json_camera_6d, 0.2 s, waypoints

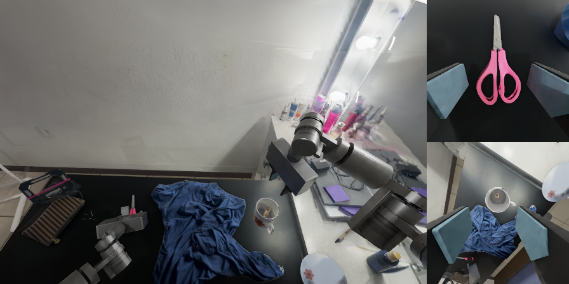R 222 142 683, -2 66 75, 41 69 -59, 53. L -341 311 842, -14 11 98, 97 -15 16, 73. Base. Camera 821, 1 -69 -72
{"right": {"position": [0.222, 0.142, 0.683], "rotation": [0.910, -0.296, 0.289, 0.413, 0.690, -0.594], "gripper": 0.053}, "left": {"position": [-0.341, 0.311, 0.842], "rotation": [-0.170, -0.981, 0.090, 0.975, -0.154, 0.161], "gripper": 0.073}, "base": [0.000, 0.000, 0.000]}

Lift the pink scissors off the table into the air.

{"right": {"position": [0.222, 0.142, 0.683], "rotation": [0.911, -0.295, 0.288, 0.412, 0.691, -0.594], "gripper": 0.054}, "left": {"position": [-0.340, 0.312, 0.843], "rotation": [-0.169, -0.982, 0.089, 0.975, -0.153, 0.161], "gripper": 0.074}, "base": [0.000, 0.000, -0.001]}
